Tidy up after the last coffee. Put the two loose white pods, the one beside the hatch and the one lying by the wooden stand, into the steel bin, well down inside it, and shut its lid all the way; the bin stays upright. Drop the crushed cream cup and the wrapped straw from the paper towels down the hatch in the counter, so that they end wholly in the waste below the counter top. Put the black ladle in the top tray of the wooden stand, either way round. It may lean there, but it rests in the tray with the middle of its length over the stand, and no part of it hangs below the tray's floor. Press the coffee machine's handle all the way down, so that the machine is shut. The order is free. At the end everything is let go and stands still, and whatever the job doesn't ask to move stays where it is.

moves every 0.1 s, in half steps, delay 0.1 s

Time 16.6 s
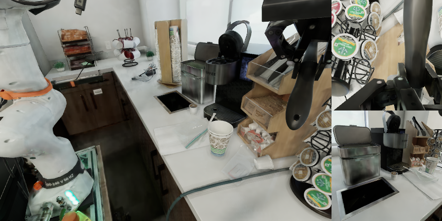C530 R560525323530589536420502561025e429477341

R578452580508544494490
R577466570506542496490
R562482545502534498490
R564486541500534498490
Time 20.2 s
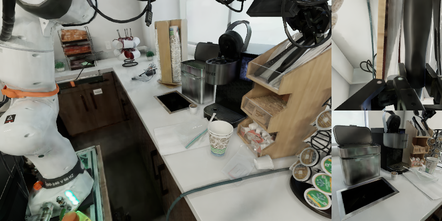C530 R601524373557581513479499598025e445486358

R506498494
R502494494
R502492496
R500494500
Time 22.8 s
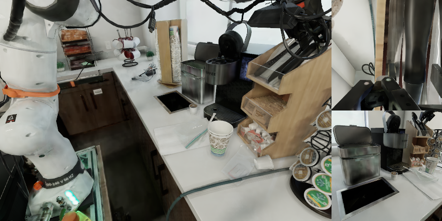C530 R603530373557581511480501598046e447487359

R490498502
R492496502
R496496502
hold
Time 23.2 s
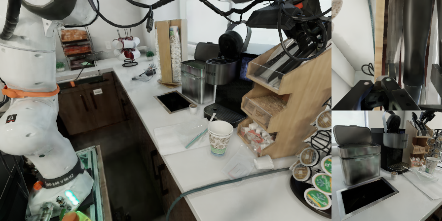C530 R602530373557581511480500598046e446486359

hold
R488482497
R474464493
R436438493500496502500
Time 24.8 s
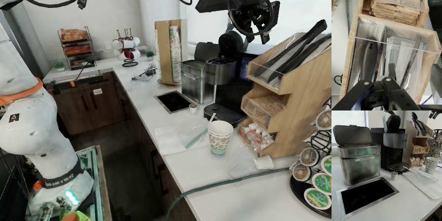C530 R564522378547586520459502591046e416473347

R437544517492478508500
R445550520492478508500
R453558522492476508500
R455568526492474508500
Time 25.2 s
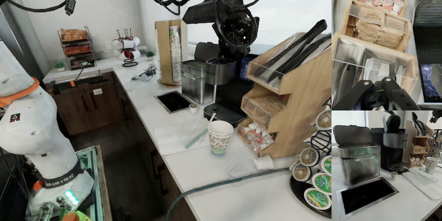C530 R554530383541589521450502587046e411473344

R467556521494478506500
R475558523496480506500
R481562527498480504500
R482570533498478504500
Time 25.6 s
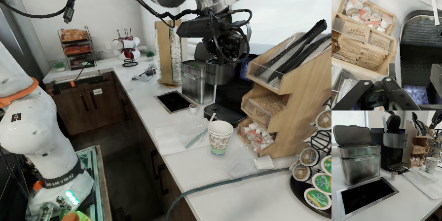C530 R548541387535591522441503581046e410472344

R489560530500482502500
R495564532500482504500
R500568536498482504500
R502578540498480504500
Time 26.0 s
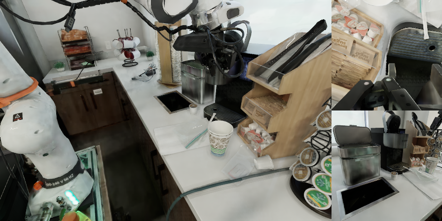C530 R543551391530593523434503575046e410472345

R508566534498484504500
R508570534498484504500
R508572534500482504500
R506580540500480504500
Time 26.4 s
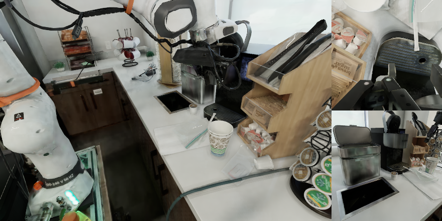C530 R540562397525594523428502569046e413473347

R511568533500484504500
R513572533498486504500
R514574535498486504500
R514584539498484504500
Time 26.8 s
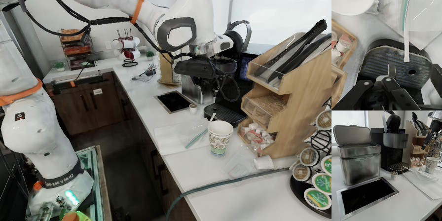C530 R538573401520595523422501563046e418474351

R517570533500488502500
R525574529500490500500
R529572525502494500500
R531570523
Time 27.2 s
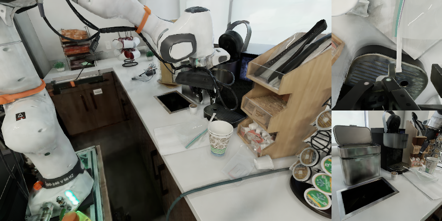C530 R537584406517596523419500558046e423475355

R531564519500496500500
R529554517
R531544515
R531534515
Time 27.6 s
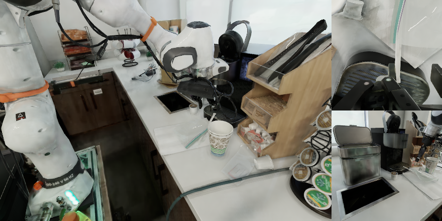C530 R537593408515596523418500557046e428477359

R533528514
R534524512
R534522512
R534520512
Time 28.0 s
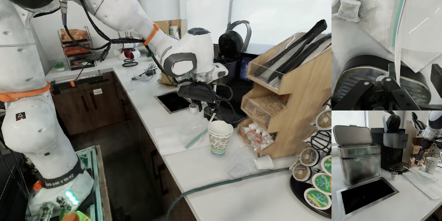C530 R537597410515596523418500557046e430478361

R536520512
R536516510
R536512508
R534506506
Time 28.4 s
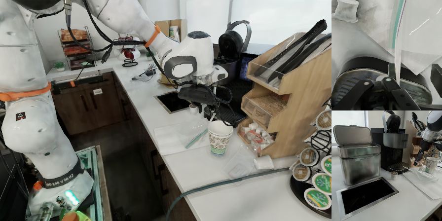C530 R537600410515596523418500557046e431479362

R534504506
R532502505
R528504503
R520506499
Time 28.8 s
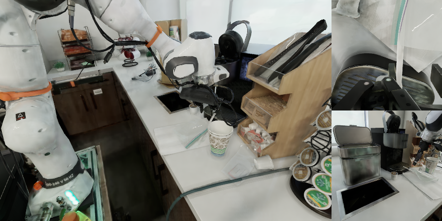C530 R539600411516596524418500557046e433480363

R512504497
R506502496
hold
R496496498
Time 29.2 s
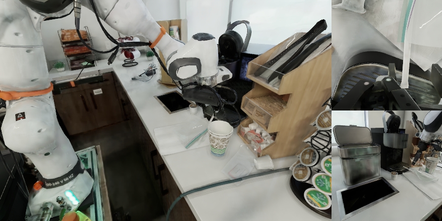C530 R542601411516596524418500557046e435481364

R494496500
R494496500
R494496500
R494496500
R494496500
R494496500
R494496500
R494496500
R494496500
R494498500
R494500500
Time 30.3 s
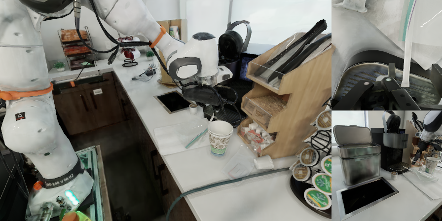C530 R542600411517596524418500557046e435481364

R494502498
R494502498
R496502498
hold
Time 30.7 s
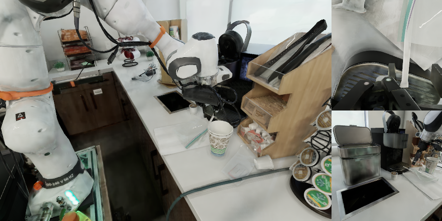C530 R542600411516596524418500557046e434481364

hold
hold
hold
R506522506500498500489
R509542512500498500489
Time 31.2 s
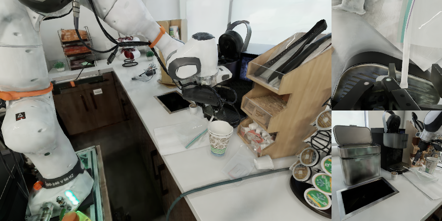C530 R541601411516596524418500557044e434481364

R511544513500498500493
R517554517500498498491
R523556519500498496491
R527554519500500496493
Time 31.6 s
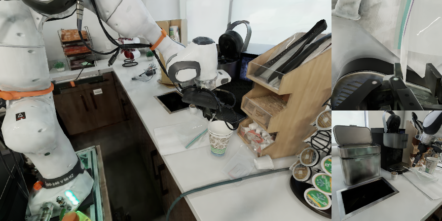C530 R540605411514596524417498556029e436482365

R529550519
R531540517
R533534518
R533532518
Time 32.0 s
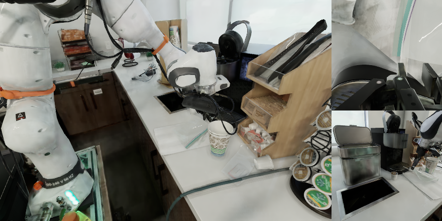C530 R540610413514596523417498556026e439484367

R531532515
R531534515
R531534515
R529528513
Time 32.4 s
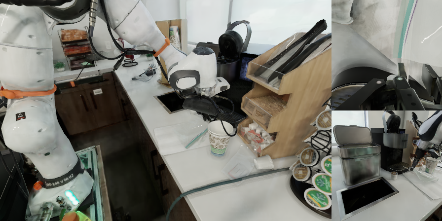C530 R541613413514596523417499556026e440485369

R530522511
R528516509
R528514509
R528514509
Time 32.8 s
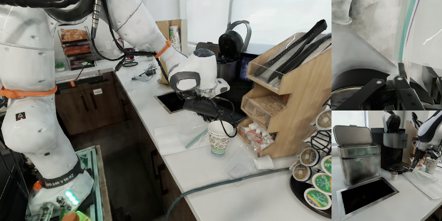C530 R541614414514596523417499556026e441486369

R526514509
R522514507
R516512505
R510506504
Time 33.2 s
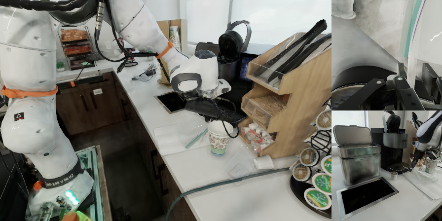C530 R544615415516596524417500556026e443487370

R504502502
hold
R498496500
R496496500
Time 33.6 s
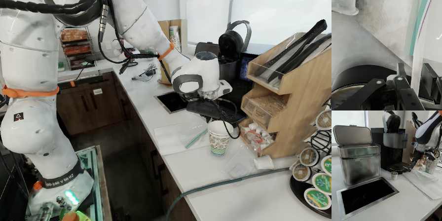C530 R545616415516596524417500556026e444488370

R496496500
R496496498
R496496498
R496496498
R496496498
R496496498500498500494
R496496498500498500494
R496496498
R496496498
R496498498
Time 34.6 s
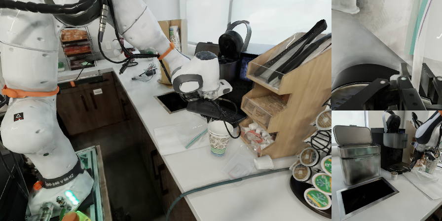C530 R545616415516596524417500556019e444488370

R494500498
R494500498
R494502500
R494500500
hold
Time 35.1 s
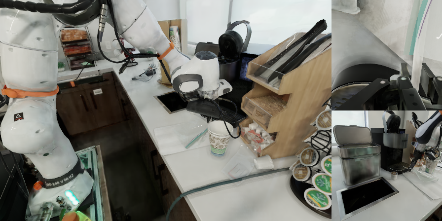C530 R545616415516596524417500555019e444488370

R498500500500500500481
R498500500500500500481
R500500500500500500484
R500500500500500500491
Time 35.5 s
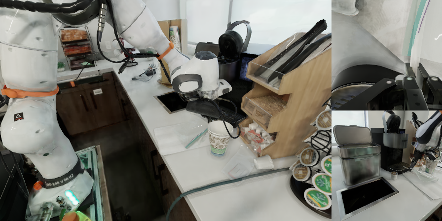C530 R544616415516596524417500555009e444488370

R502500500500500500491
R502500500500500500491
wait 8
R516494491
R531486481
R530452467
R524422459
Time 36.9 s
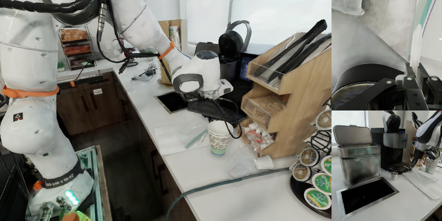C530 R546615413516596524417500556009e443487369

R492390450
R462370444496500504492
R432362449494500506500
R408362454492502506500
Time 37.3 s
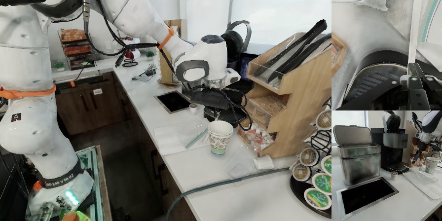C530 R547600407516596525416500554000e438482363

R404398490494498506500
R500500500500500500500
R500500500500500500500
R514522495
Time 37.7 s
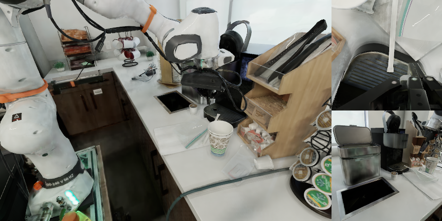C530 R539584405514596524415499552000e425476356

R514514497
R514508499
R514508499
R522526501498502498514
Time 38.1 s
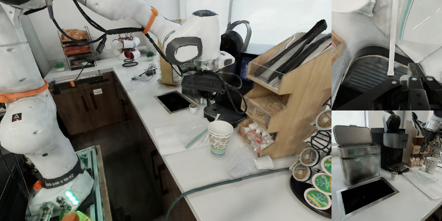C530 R539586405514596524415499552000e426476356

R528544501498504498508
R538570506498504498522
R546590510500506498513
R549594512500506496514
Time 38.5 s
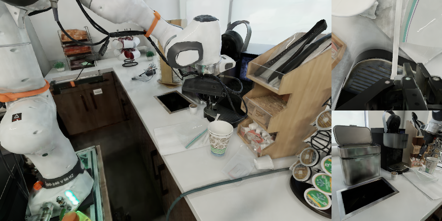C530 R541590404514596524415499553016e429478358

R549592516500504496508
R545586520
R535560520
R531554519
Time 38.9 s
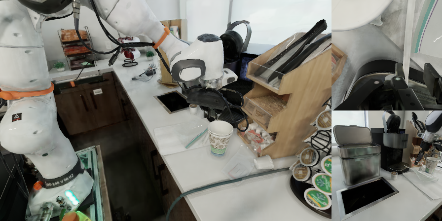C530 R544603405515596523416500555029e437482363

R529548519
R525538515
R523538515
R523536513
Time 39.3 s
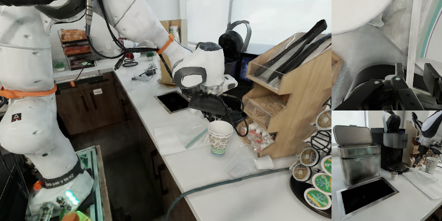C530 R546609407515596523416500554029e441484365

R523534513
R522530511
R520528511
R519526513
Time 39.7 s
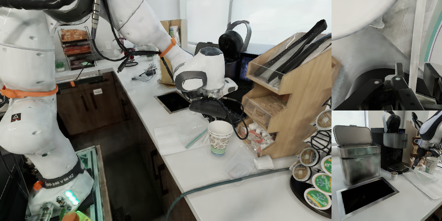C530 R547612408515596523416500554029e443486367

R519528513
R519528513
R520526511
R518520509
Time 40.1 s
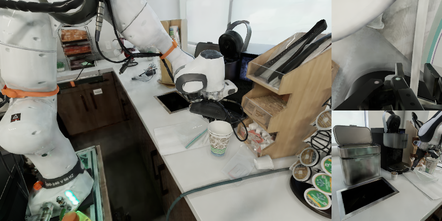C530 R547615408515596523416500554029e444487368

R518514507
R516510507
R516510507
R514510507
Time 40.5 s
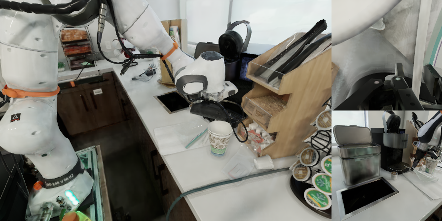C530 R548616409515596523416500555029e445488368

R512510507
R510508504
R506504502
hold
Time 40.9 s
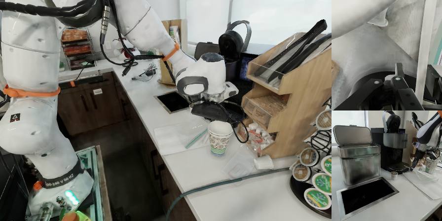C530 R549617409516596523416501555029e447489369

R500498500500502500494
R498498500500502500494
hold
hold
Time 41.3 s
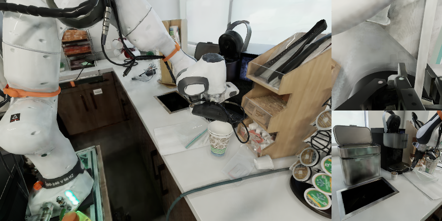C530 R550617409516596523417501555023e447489369

hold
hold
hold
hold
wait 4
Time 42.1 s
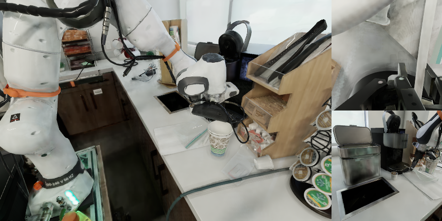C530 R550617409517596523417501556023e447489369

hold
hold
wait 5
R498498498500498500477
R498496498500498500477
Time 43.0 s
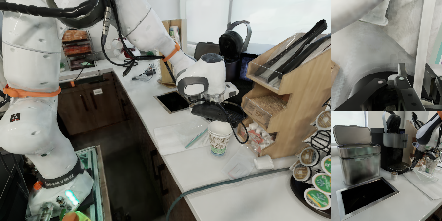C530 R550617410517596523417501556022e447489369

R500496498500498500480
R500496498500498500490
R498498498500498500491
R498500498500498500491
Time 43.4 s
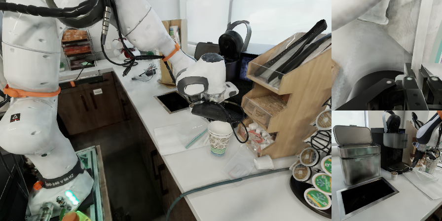C530 R550617410517596523417501556009e447489369

hold
hold
hold
hold
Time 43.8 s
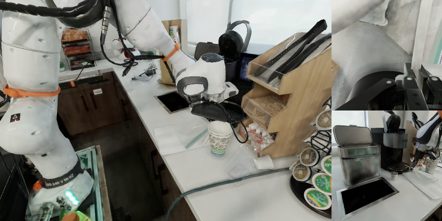C530 R549617410517596523417501556009e447489369

hold
hold
hold
hold
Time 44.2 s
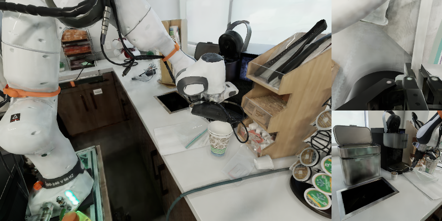C530 R549617410517596523417501555009e446489369

R494474496
R488450491502500502491
R477410477
R466380460500500504491
R453362442496502506491
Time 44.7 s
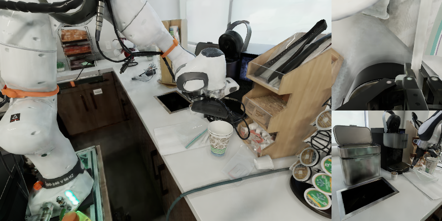C530 R549610409517595525416501554009e443486366

R443356433494504508491
R426368465494500508491
R412382498494496506491
R418426540496492504491
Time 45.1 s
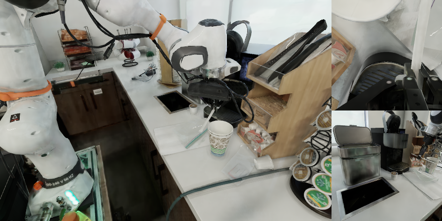C530 R543589401515596523415500553009e430478358

R427464569498492504491
R438494583498492502491
R459508564496494502491
R467512565498494502491
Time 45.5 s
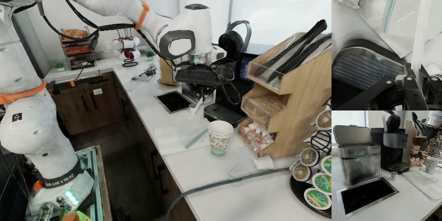C530 R532581411512596525412499547009e421475355

R471510567498494500491
R470508579500494498491
R479508567
R479508573500496498491
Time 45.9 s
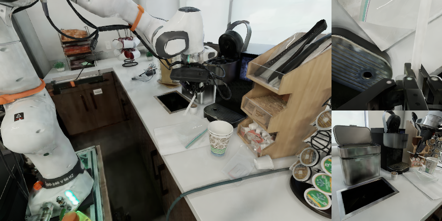C530 R526582420510596525409499541009e421475356

R476510577500496498491
R474512589502494498491
R483514575
R482516577502498498491
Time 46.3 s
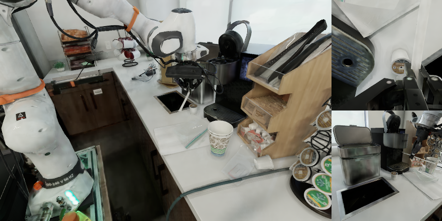C530 R520582431509596526407499536009e420475358

R482516583502496500491
R478516593502494500491
R486514581
R488514588504498500491
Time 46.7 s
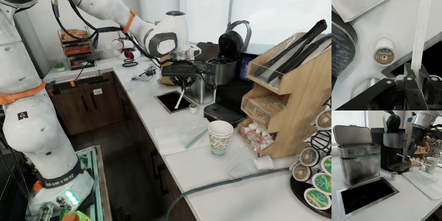C530 R515584440508596527405500530009e420475360

R490514594504496500491
R485516603504494500491
R492514590
R492520594506498500491
